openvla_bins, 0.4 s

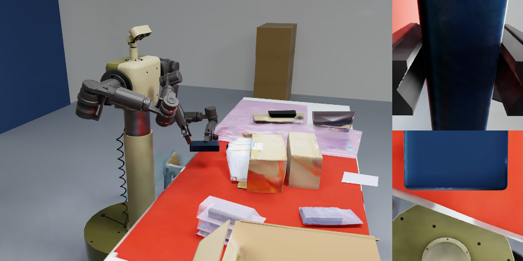R -32 49 1967, 38 85 36, 3 38 -92, 76. L 52 77 2000, -16 39 -91, 0 -92 -39, 34. Camera 896, 0 -94 -34

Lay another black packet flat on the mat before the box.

138 143 136 125 130 132 255 128 128 128 128 128 128 0
